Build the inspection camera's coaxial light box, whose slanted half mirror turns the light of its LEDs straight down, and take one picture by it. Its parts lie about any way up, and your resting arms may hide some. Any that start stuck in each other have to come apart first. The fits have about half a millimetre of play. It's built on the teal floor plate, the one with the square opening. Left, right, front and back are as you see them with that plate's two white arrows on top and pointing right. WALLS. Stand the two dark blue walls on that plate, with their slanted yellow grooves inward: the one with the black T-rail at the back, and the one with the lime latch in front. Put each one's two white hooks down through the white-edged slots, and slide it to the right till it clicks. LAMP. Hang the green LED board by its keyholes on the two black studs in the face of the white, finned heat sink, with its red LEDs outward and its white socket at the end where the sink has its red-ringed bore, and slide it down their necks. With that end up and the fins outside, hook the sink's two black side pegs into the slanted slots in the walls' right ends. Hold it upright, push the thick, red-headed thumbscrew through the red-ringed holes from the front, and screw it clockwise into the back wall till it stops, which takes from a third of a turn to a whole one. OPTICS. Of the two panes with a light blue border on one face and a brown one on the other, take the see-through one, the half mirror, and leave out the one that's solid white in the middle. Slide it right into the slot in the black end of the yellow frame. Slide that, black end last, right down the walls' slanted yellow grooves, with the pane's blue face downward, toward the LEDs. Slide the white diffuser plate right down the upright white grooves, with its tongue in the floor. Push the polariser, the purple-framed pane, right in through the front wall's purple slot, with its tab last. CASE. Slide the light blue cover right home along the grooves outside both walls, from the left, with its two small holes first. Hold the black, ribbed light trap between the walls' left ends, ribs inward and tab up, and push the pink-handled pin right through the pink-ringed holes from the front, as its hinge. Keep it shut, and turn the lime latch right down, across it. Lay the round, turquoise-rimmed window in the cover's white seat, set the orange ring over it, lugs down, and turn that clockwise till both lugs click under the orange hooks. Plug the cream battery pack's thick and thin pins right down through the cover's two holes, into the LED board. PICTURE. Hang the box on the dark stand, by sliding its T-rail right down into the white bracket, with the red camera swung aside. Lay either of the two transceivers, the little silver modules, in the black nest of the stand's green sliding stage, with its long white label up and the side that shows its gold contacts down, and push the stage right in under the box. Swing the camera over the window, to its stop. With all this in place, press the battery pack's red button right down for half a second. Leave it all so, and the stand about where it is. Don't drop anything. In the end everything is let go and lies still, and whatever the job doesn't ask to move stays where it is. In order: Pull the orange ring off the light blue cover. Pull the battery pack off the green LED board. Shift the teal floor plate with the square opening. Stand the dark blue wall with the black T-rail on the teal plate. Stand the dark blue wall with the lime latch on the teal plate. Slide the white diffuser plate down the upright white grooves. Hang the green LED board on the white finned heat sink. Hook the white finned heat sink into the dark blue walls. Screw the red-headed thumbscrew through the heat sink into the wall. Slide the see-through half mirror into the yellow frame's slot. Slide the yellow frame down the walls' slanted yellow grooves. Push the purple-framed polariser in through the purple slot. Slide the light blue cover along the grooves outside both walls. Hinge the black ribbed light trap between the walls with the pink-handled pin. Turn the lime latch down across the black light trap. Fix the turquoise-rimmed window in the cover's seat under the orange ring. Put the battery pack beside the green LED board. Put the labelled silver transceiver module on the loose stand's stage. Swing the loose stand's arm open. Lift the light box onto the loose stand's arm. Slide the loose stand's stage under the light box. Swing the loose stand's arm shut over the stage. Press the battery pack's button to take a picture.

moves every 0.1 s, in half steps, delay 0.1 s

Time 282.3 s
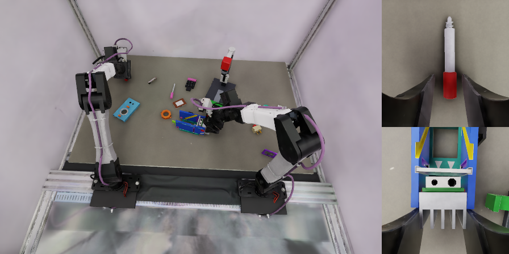C561 R522707366433572518526501596049 L412716453505573568600499493040

L502502498500500502467
L502502498500500502477
L500502496498500502490
L500502496498500502490
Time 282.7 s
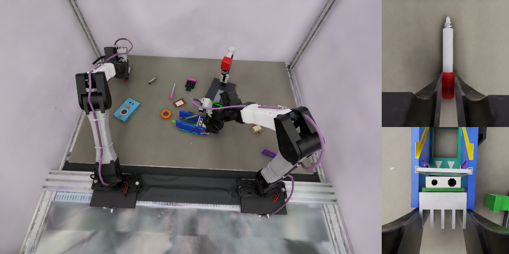C561 R522707366433572518526501596049 L412716454506572569600500492018

L500502494498500502490
L500502494
L500502496
L502502494
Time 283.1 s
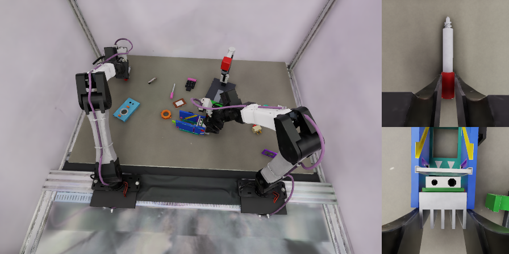C561 R522707366433572518526501596049 L412716454506572569600500492018

L502502494
L502502494
L502502494
L502502494
L500502494
L500502494
L500502494
L500502494
L500502494
L500502494
L500482494
L500464494
L508444492500500490490
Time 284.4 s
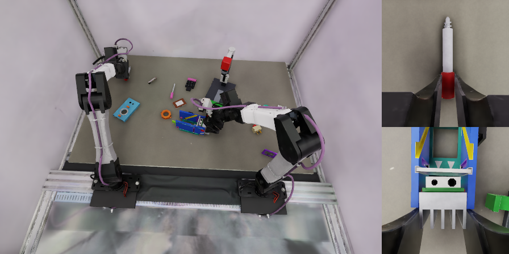C561 R522707366433572518526501596049 L412716453506572569600500492018

L514424491503502484490
L529396489511506469490
L541372486518510457490
L551356476523510445490
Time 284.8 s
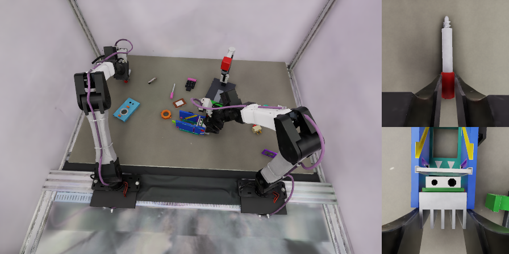C561 R522707366433572518526501596049 L415715447512577562599493490018

L538360496528506455490
L542356490530506453490
L545366486530506455490
L552378465526508453490
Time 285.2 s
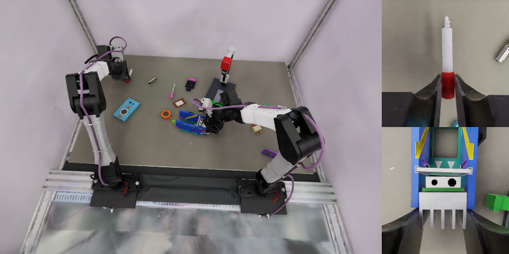C561 R522707366433572518526501596050 L420707438527574562596475489018

L547380472528508457490
L543374478530508461490
L543376476532506464490
L541382474530506467490
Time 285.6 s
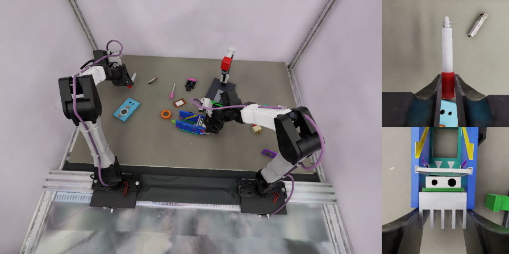C561 R522707366433572518526501596050 L426702426539570560591459488018

L543388468529506469490
L543390468529506471490
L540396466527506471490
L542400462525506473490
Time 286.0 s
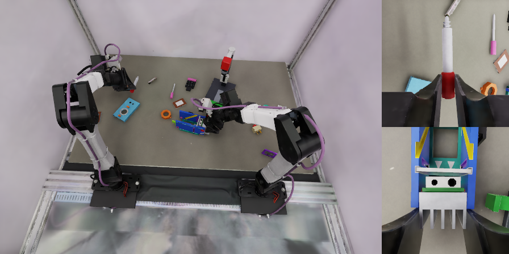C561 R522707366433572518526501596050 L432697414547566559586450488018

L544402462525508473490
L544408460525508475490
L548412458525508475490
L550414456523508475490
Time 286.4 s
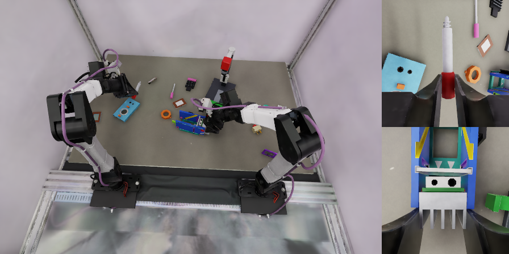C561 R522707366433572518526501596050 L437693402552563558581443488018

L554416455523508475490
L556418455521508477490
L560422453521508477490
L562426451519510477490
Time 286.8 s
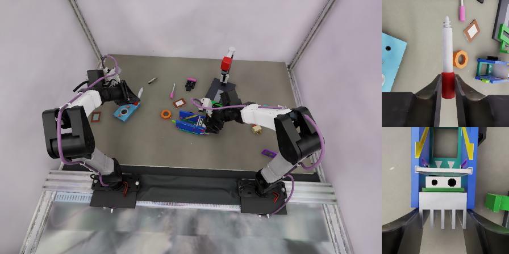C561 R522707366433572518526501596050 L443690389556559557578438488018

L564432449519508477490
L564434449517508479490
L566436447515508479490
L566438451515508479490
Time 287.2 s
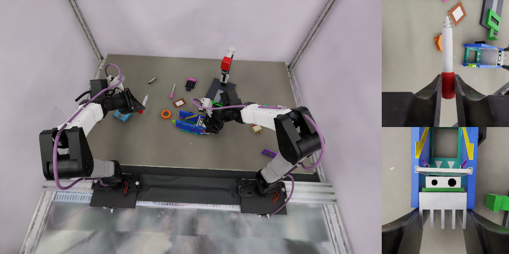C561 R522707366433572518526501596050 L451687377561556556574434486018

L564446449513506479490
L566454447511504481490
L564460447509502484490
L564460451509500484490
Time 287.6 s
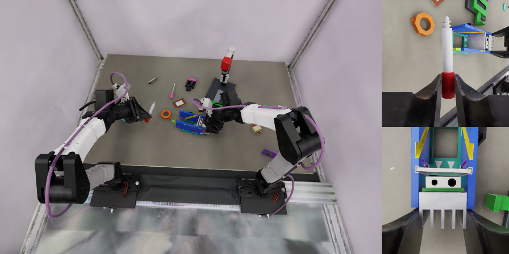C561 R522707366433572518526501596050 L460687364566553553570431483018

L562464453509498484490
L547464472509496486490
L549468476507494486490
L555468479509494486490
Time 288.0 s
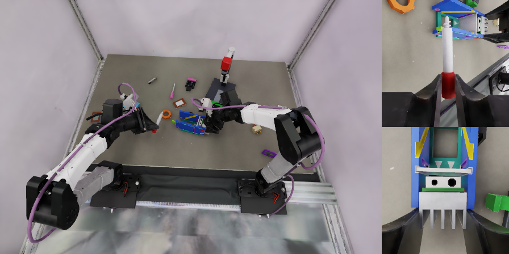C561 R522707366433572518526501596050 L467688354568553551568429482018

L567476469507494484490
L555466483511494483490
L556462497513490481490
L564462505515488479490
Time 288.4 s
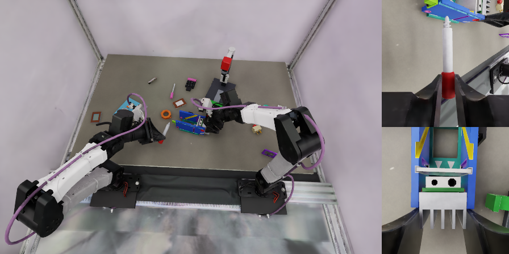C561 R522707366433572518526501596050 L474693344568556547569430483018

L578468496515490477490
L590472492515492475490
L592470506515486473490
L591464518515484471490
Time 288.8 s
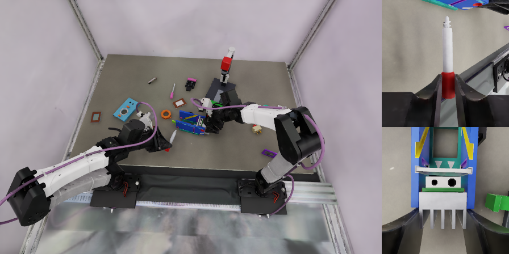C561 R522707366433572518526501596050 L482699336568557545570432480018

L599464521515482469490
L605462525514484465490
L597444527516486461490
L598438531516486459490
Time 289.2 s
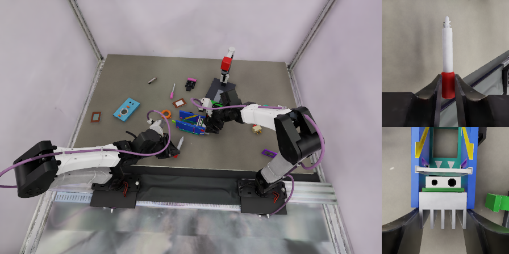C561 R522707366433572518526501596050 L490708333565561546574436481018

L596432534514486459490
L590432530512490461490
L585438526510492461490
L586428530512492459490
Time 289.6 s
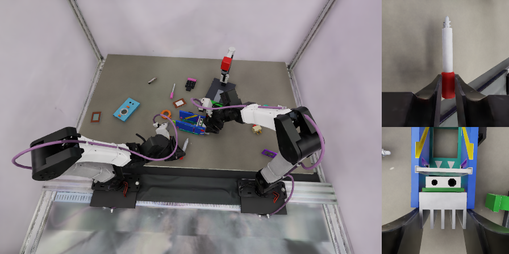C561 R522707366433572518526501596050 L495712334563560549575436482018

L588428530512494457490
L583430526510496461490
L581428526510496461490
L581424524510496461490
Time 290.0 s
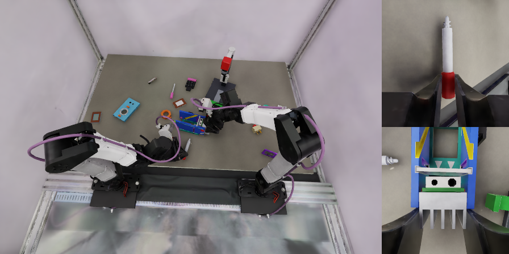C561 R522707366433572518526501596050 L498715335563559550574435482018

L581426524510496461490
L579430522508496462490
L577432522508496464490
L571430521506496464490
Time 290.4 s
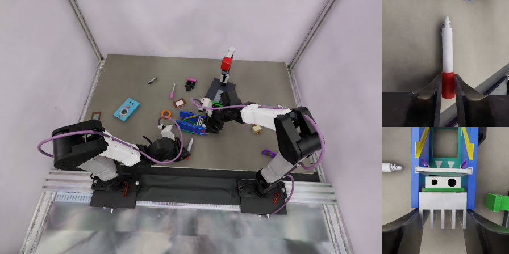C561 R522707366433572518526501596050 L501715335565557551573434481018

L563430519506496466490
L559430519504496468490
L557432519506498468490
L557432517504498468490
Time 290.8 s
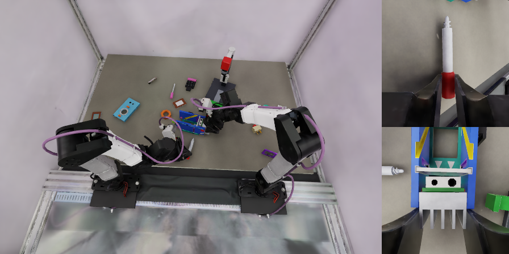C561 R522707366433572518526501596050 L501715335565556551572433481018

L557432517507498470490
L553436516505498472490
L543446512505498476490
L524466507503500484490
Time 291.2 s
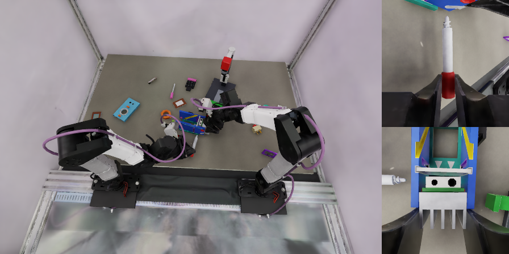C561 R522707366433572518526501596050 L508708337570548553565427481018

L510484502502500492490
L502496502
L500500500
hold
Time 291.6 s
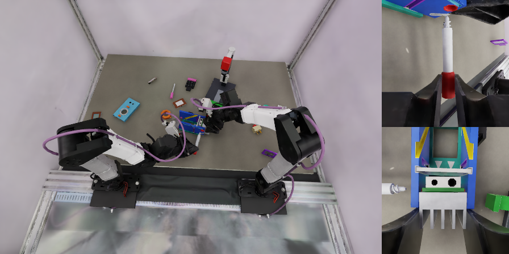C561 R522707366433572518526501596050 L509706338571545554562424481018

L498504498
L498504498
L498504498
L498504498
L498504498
L498502498
L498504498
R498502502500502500490 L502502502500502502490
R498504502500504498490 L506500506500506502490
R496506502502506498490 L510498510500508502490
R498506502 L512498507500508500490
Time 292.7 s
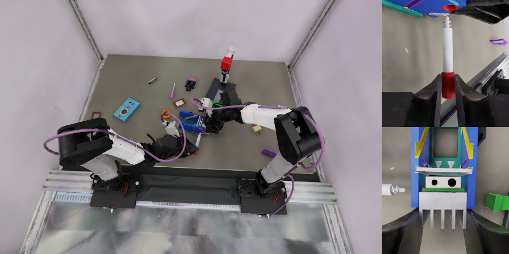C561 R522707366433572518527501596050 L510706337572545552562424480018

R498506502 L508496510
R498504502 L502500508
R500504500 L502496508
R500504500 L500496508
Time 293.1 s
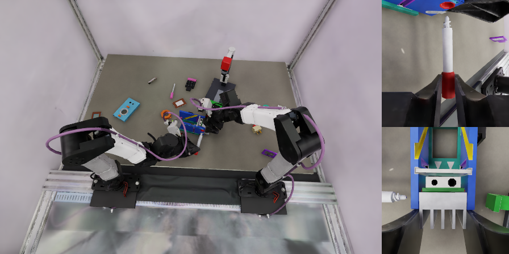C561 R521707366433572519528501596050 L511707337573546550562424480018

R500504500 L500494510
R500504500 L502494508
L502494506
L504496502
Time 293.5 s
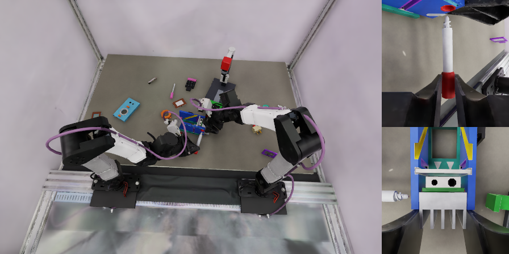C561 R521707366434572519528501596050 L511706339573545551562424479018

hold
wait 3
L500500508
L503500514
L505498518
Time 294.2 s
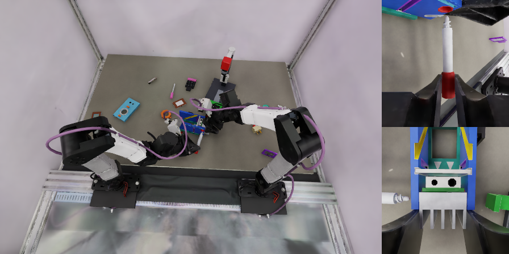C561 R521707366434572519528501596050 L511706339573545551562424479018

L505498518
L507498516
L505498514
L504500508
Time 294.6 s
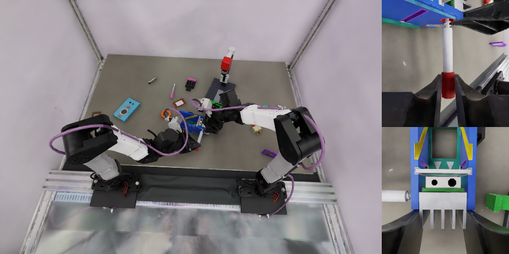C561 R521707366434572519528501596050 L511706343573546551562424479018

L504498502
hold
hold
hold
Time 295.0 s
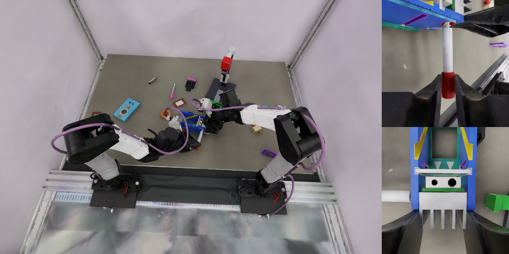C561 R521707366434572519528501596050 L512706343573546551562424479018

hold
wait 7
L500502504
L502502508500498500490
L502502508
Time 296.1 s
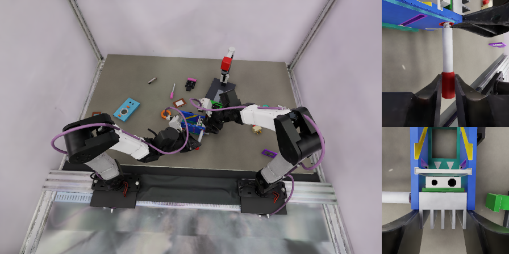C561 R521707366434572519528501596050 L512706343573545550562424478018

L500498508
L500498506
L498498506
L498498504
L498498506
L498498504
L500498504
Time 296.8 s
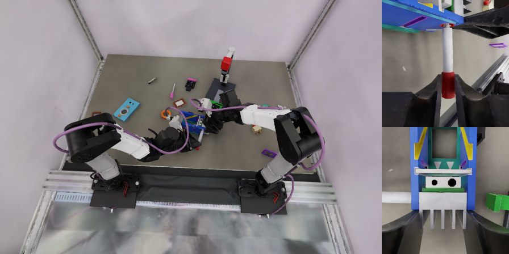C561 R521707366434572519528501596050 L512706344573545551562424479018

hold
hold
hold
hold
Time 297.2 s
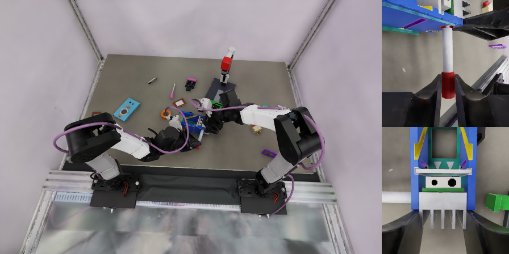C561 R521707366434572519528500596050 L512706344573545551561424479018

hold
L500500504
L500500508
L502500508
L500502504
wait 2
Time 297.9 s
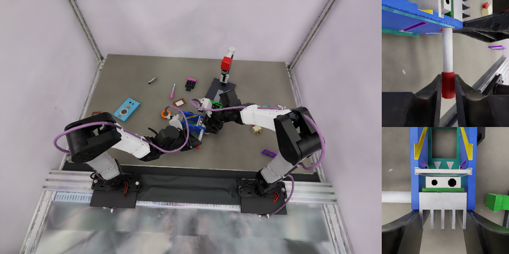C561 R521707366434572519528500596050 L512706345573545551561424479018

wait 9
L502502504
L502504506500498500490
L502502508
L500500504496498502490
L500498502
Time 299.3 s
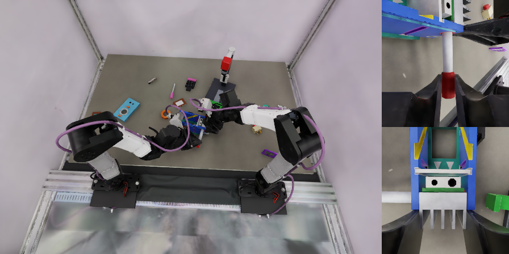C561 R521707366434572519529500596050 L513706346573545552562424479018

L498498500494500502490
L498498498494500502490
L498498496
L498500496
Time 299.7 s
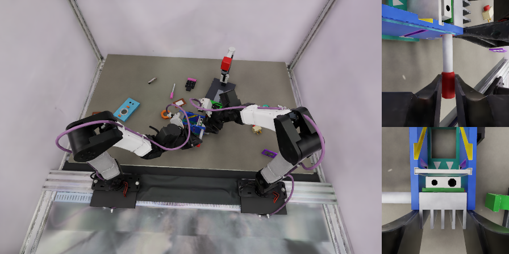C561 R521707366434572520529500596050 L513706347572546551562424480018

L496500496
L498500496
L496500496
L496500496
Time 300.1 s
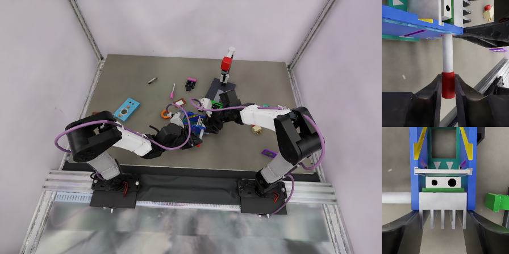C561 R521707366434572520529500596050 L513706347572547551563425480018

L496500496
L498500496
hold
hold
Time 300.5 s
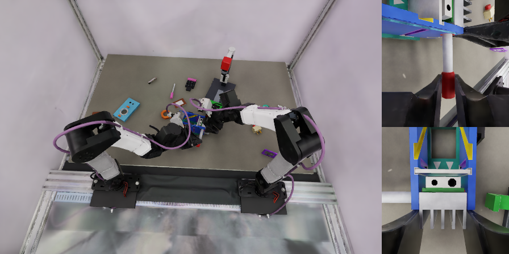C561 R521707366434572520529500596050 L513706347572548551563425481018

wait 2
R498504498 L500502500
R496506498500498500490
R496506498 L502502502
R496504498 L502502504
R496506498 L502500508
R498506498 L502500510
R498506498 L505500516
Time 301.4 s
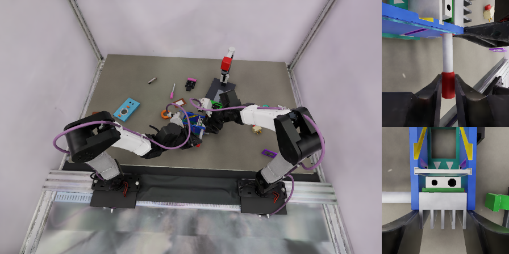C561 R521707366434572520529500596050 L513706347572548550563424482018

R496506498 L507500522
R496506498 L507502520
R498504498 L505502520
R498504498 L507502518
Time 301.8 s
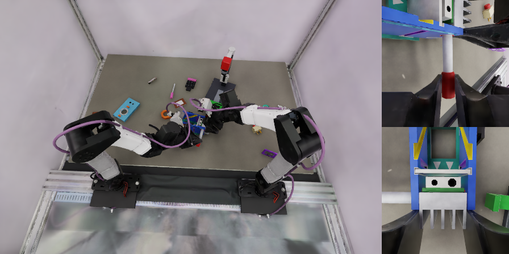C561 R521707366434572520529500596050 L513705347573548549562424482018

R496506498 L507502518
R496506498 L507502518
R496504498 L507502518
R496506498 L505502518
R496504496 L505500516
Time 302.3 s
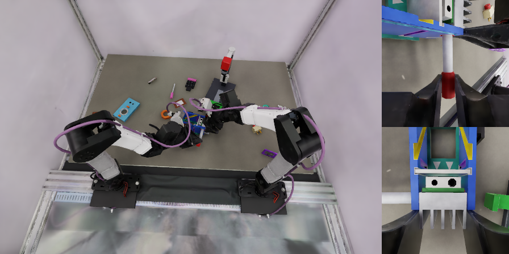C561 R522707366434572521530500596050 L514706347573548548562424482018

R496504496 L503500516
R496504496 L501498516
R496504496 L501498516
R496504496 L501498516
R496504496 L501498516
R496504496 L501498516
R496504496 L501498516
R496506496 L501498514
R496504494 L501498514
R496506498 L500498506502500500490
R498506500498498502490 L498498498500504502490
R498506500 L498498498
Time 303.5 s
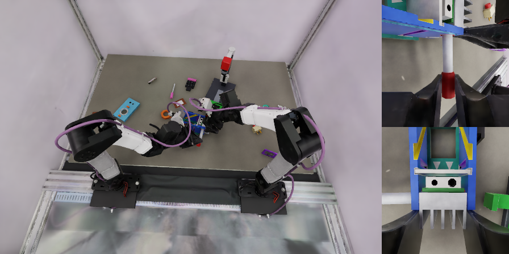C561 R522707367434572521530500595050 L514706347573548548562424482018

R498506500
R498506500
R498506500 L500498502
R498506500 L500498504
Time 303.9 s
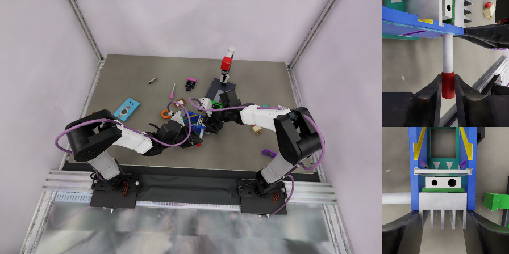C561 R522707367434572521530500595050 L514706347573549547562424482018

R496506500 L500498506
R496506498 L500496508
R496506498 L500498510
R496506498 L501500512
